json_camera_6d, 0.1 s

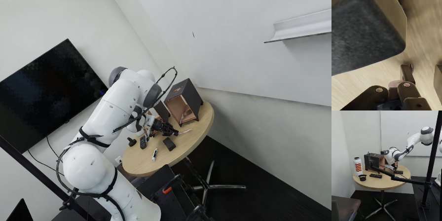R 69 147 1223, 92 38 9, 12 -49 86, 25. Camera 579, -54 -77 -34
{"arm": {"position": [0.069, 0.147, 1.223], "rotation": [-0.372, 0.784, 0.497, 0.123, -0.489, 0.863], "gripper": 0.025}}

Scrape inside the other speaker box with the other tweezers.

{"arm": {"position": [0.069, 0.147, 1.223], "rotation": [-0.372, 0.784, 0.497, 0.123, -0.489, 0.863], "gripper": 0.024}}
